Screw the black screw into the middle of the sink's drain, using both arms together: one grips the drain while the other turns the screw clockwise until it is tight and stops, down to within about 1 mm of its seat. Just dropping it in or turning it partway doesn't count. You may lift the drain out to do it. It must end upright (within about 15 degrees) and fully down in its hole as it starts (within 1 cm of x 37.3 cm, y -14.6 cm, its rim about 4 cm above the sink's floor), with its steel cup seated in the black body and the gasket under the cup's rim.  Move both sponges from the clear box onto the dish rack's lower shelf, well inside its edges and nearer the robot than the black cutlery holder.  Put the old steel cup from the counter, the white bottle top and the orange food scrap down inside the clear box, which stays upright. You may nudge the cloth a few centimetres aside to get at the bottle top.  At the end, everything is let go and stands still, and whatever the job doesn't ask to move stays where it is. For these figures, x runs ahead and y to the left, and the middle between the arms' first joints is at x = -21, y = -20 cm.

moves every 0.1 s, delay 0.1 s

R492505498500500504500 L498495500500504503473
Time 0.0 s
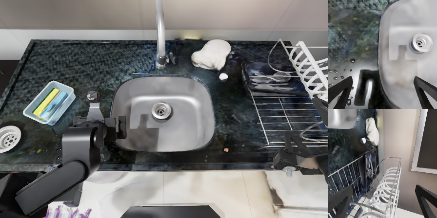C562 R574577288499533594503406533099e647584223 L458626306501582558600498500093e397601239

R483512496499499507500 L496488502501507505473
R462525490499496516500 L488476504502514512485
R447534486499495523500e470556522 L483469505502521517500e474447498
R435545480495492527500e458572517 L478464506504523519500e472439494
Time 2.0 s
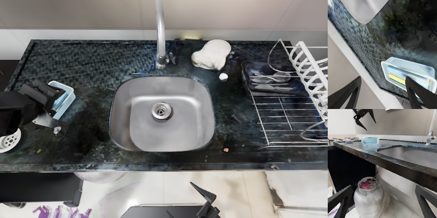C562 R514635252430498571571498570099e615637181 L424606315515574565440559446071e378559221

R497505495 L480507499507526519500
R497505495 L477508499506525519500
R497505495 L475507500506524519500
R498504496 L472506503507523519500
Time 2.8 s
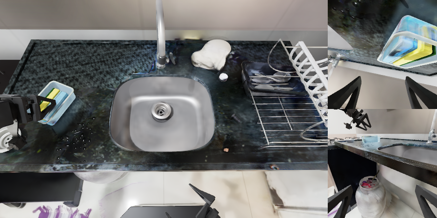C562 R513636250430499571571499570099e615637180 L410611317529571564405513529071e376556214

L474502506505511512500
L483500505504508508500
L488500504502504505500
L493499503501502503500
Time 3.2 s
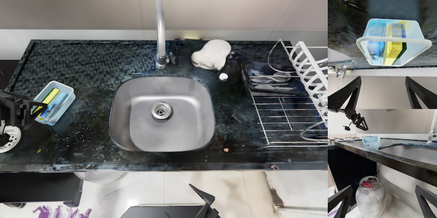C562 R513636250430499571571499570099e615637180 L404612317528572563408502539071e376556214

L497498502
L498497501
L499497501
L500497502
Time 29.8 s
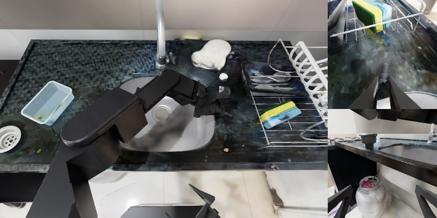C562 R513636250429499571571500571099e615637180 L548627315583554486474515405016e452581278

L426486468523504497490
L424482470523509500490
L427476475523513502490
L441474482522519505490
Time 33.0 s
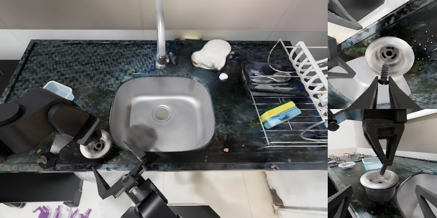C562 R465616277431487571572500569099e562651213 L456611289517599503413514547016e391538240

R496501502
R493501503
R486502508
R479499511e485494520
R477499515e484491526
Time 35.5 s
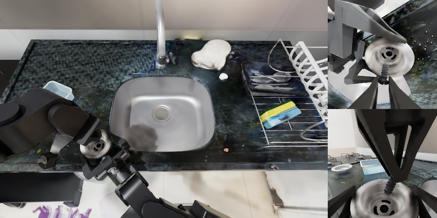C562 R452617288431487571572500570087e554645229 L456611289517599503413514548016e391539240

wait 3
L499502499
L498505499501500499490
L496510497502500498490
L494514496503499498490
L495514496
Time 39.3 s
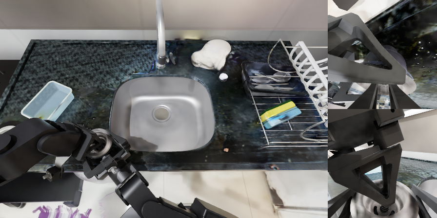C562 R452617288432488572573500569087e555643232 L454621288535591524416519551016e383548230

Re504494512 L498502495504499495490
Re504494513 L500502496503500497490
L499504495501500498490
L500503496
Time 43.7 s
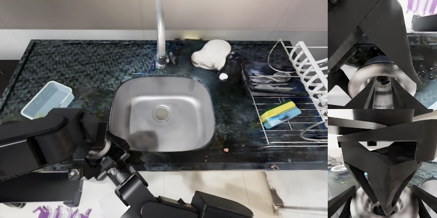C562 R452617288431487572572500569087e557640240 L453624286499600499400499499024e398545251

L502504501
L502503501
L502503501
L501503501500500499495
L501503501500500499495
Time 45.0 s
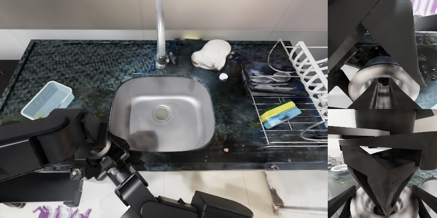C562 R452617288432487572573500568087e557640240 L454624287501600500400501508017e397544251

R498500497 L496503498499535501500
R498501496 L495503498499534501500
R498500496 L495503498500533501500
R498500496 L496502498500533501500
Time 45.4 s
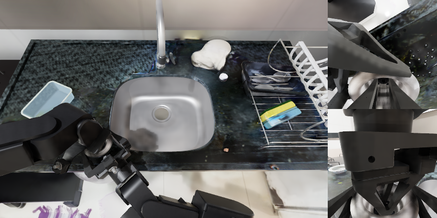C562 R452617289432487572573500568087e557640240 L454624287501600501423500564017e396541248

R498500496 L496502498499534501500e493508494
R498500496 L496502499499533501500e493511496
R499500497 L499504499499532499500
R499500497 L500503500500533499500
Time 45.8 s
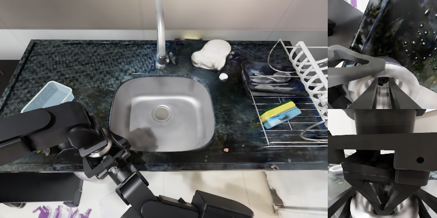C562 R452617288432487572573500568087e557640240 L454624287500600501460499592017e396542248

R498500497 L499502500499533500500
R498500497 L499501500499534501500
R499500497 L499503500499534501500e504508507
R499500497 L499504499500533501500e503511507
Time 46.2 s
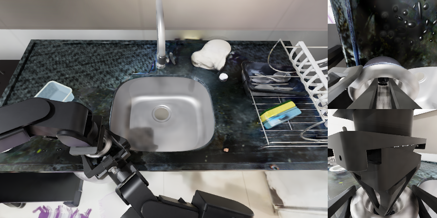C562 R452617288432487572572500569087e557640240 L454624286500600500512500599017e397543249

L501505499500533500500
L500504500499534501500
L500503500499518501500
L501503501
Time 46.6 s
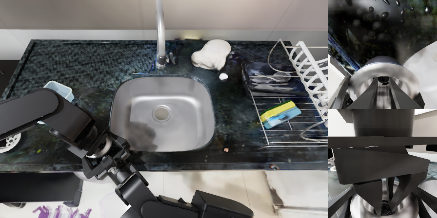C562 R452617288432487572572500569087e557640240 L454624286500600500553500585017e398546251

L499504500
L499504500e498506500
L499503500
L499505499
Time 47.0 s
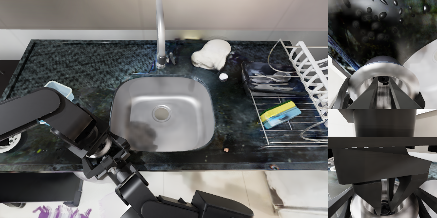C562 R452617288432487572572500569087e557640240 L454624286500600500553500585017e398546252

L499503500
L499504500
L498504500
L499504500
L499504500
L498504500
L498504500
L498504500
L498504500
L498504500500499500514
L498504500500499500509
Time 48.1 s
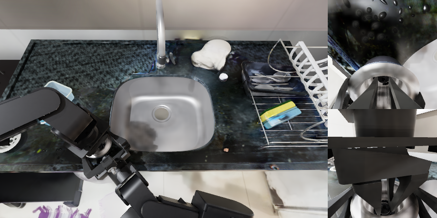C562 R452617288432487572572500569087e557640240 L454624286500600500553500585020e398547252

L498504499499499500505
L498504499
L498504499
L498504499
L498501499
L498498499
L498488500
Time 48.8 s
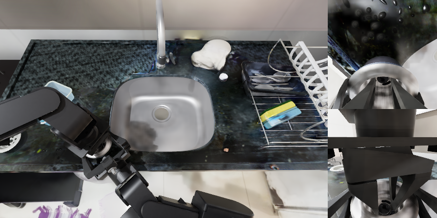C562 R452617288432487572573500569087e557640240 L454624286500600500553500585024e398546252

L498478501
L496473502499492499508e497482491
R502501504 L492473504497484498508e497480489
R502500505 L487488505493475497505
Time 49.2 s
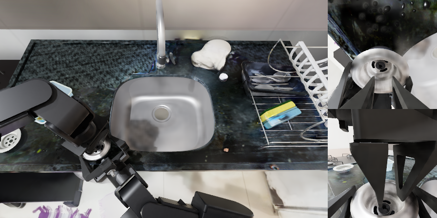C562 R451617286431487571572500570087e557640239 L456616285506599492539505592031e398541250

R502500505 L485494505490469496500
R502500505 L480500504489467497500
R502500504 L481500503489467497500
R502500504 L482499502489468497500e484508483
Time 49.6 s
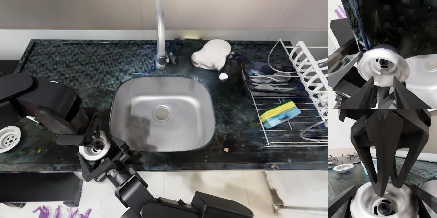C562 R451617286431487571572500570087e557640239 L452615286520596480495522597031e396540246

R502500504 L483499501489469496500e481513481
R501501503 L487501500489468493500
R501501503 L489500499488469494500
R501500502 L488500499488470495500
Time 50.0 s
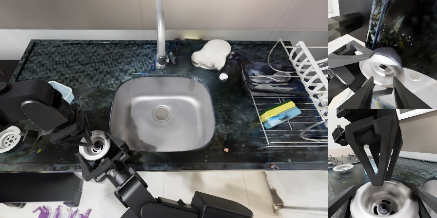C562 R451617287431487571572500570087e557640239 L450615287539589477455540580031e390543240

R501500502 L487501497488469496500e482511476
R501500502 L488501496488469495500e481513474
R501500502 L493499494489470492500
R501500502 L495498495489472494500
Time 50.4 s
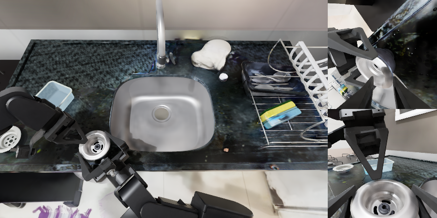C562 R451617287431487571572500570087e556640239 L445616288553583483430554547031e386545234

R501500502 L495497495489473494500
L495497495492478495500
L495497495494482496500e490507480
L498497495495489497500e492507485
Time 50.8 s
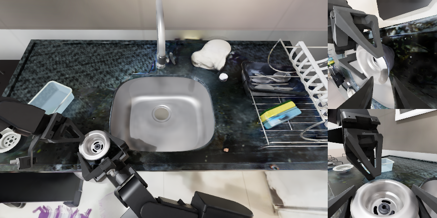C562 R451617287431487571572500570087e556640239 L442616288563577493423563510031e382547227

L501496495498494497500
L501497496499497498500
L501496496
L500497497
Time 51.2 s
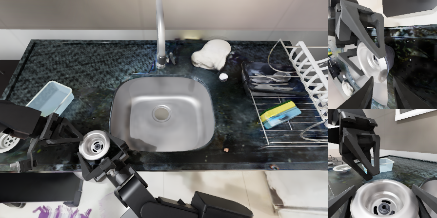C562 R451617287431487571571500570087e556640239 L442616288565576494424565505031e381548225

L500497497
L500497497
L500497497
L501498497
L501498498
hold
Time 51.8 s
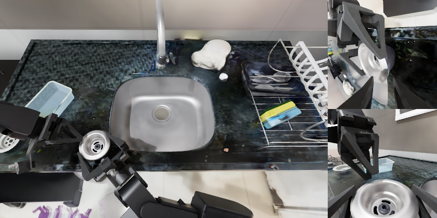C562 R451617287431487571571500570087e556640239 L442616287565576495425565505031e381548224

hold
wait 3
L501504497
L502509494
L505513492
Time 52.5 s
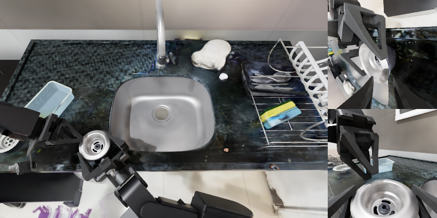C562 R451617287431487571571500570087e556640239 L443616287566575496425566505031e380549224

L509517493
L508514495
L506511496
L503507497
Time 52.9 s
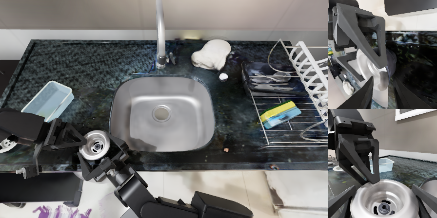C562 R451617287431487571571500570087e556640239 L445619286566575497425566505031e380550224

L502506497
L502506497
L502506498
L502506498499502501469
L502505498499502501469
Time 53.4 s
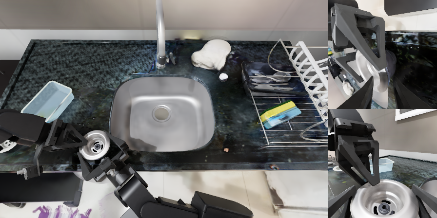C562 R451617287431487571572500570087e557640239 L445620286566575496425566505017e380550224

L501503499499501501483
L501503499499500501485
L501502499500501500485
L501502499499501500485
L501502499
L501502499
L501502499
L501502499
L501502499
L501502499
L501502499
L501502499
L501502499
L501502498
L501502498
L501502498
L501502498
R500500499500500500514 L500502498
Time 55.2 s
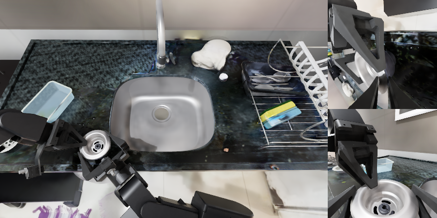C562 R451617287431487571572500570087e557640240 L445620286566575496425566505015e381550225

R500500499500500500513 L501502498
R500498499501500501510 L500502499
R498489496502499503500 L499502499
R498490496501499503500 L499502499
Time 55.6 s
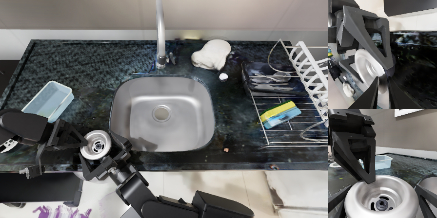C562 R452620288431489572572499569098e557640240 L446620286566575496425566506015e381550225

R498491496 L499502499
R503493492 L499502499
R508493487 L499502499
R519495477 L499502499
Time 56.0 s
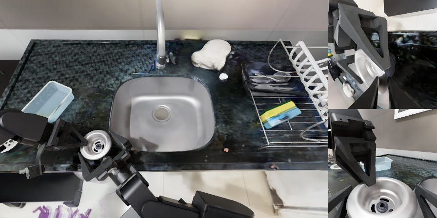C562 R453617287431487572572500569098e560641238 L446620286566575496425566506015e381550225

R527500468 L499502499
R536500460 L497495501
R541497458 L495489502
R551499458 L498476511501498500490
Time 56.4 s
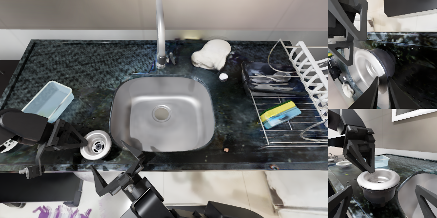C562 R467618275432488572573499568099e573643232 L445620285565575494425566505015e381549226

R558503460 L501465520503495500490
R562514463498498499500 L524471540505488500490
R560521464496498497500 L545484553506481499490
R555527465495498497500 L558490555505482499490
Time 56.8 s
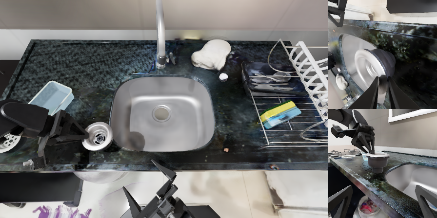C562 R494624261431491572572498569099e599641219 L456616298564577507425564486015e387547235

R552530466494498497500 L557490553504481499490
R542528472494498496500 L552500553504478499490
R534523477495499497500 L551504554505477499490
R521513484497499499500 L547520546504476498490
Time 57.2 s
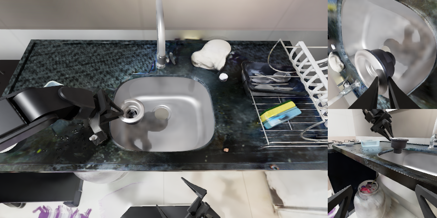C562 R511635253430498572572498570099e617635209 L477623316556578529432563463015e400553254

R512510487497499499500 L544530541504475498490
R505504492 L539542533502475498490
R501502494 L538544533502475498490
R498501494 L531539530502478497490
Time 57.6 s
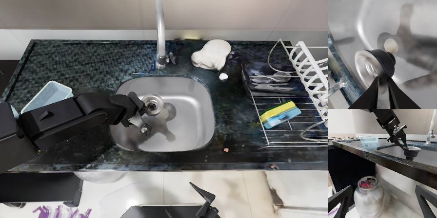C562 R513636252430499572572498570099e621632207 L492645326541578546447562442015e415567267

R498501494 L524535528503482497490
R498501495 L509523522503488497490
R498500495 L500514516502494497490
R499500496 L495502515503497498490
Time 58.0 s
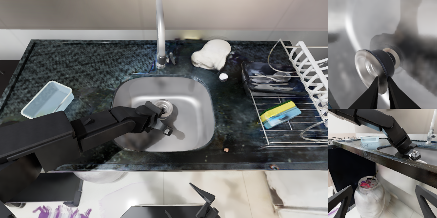C562 R513636251430499571571499570099e621633207 L498659328537578550454563437015e423579271

R499500497 L494497516503497499490
L498491514503497498490
L499488513503498498490
L498488512503498498490
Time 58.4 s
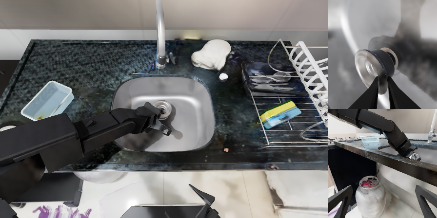C562 R513636250430500571571499570099e621633207 L497659329537578551455563437015e424580271

L498488512503498499490
L498488512503498499490
L498488512503498498490
L498491509
L498492507
L498494505
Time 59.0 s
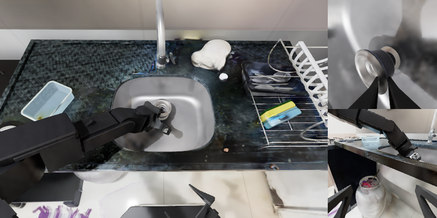C562 R513636250430500571571499570099e621633207 L497658331537577553456564437015e424580271

L498497503
L499498502
L500498502
L500498501
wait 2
L500501499499500500490
L500503497
L499508497498500500490
L500513496
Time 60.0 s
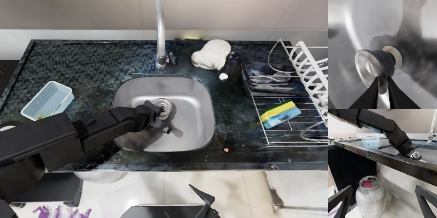C562 R513636250430500571571499570099e621633207 L497658331537576553457565437015e424581271

L498518497
L498521496
L500523493
L503519494
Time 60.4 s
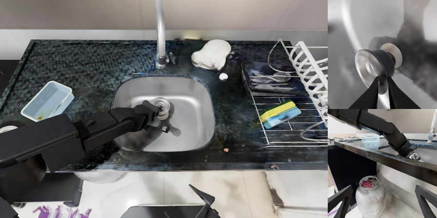C562 R513636250430500571571499570099e621633207 L496662333537576554458565437015e424582271

L503514495
L502513494
L501511493
L501511492
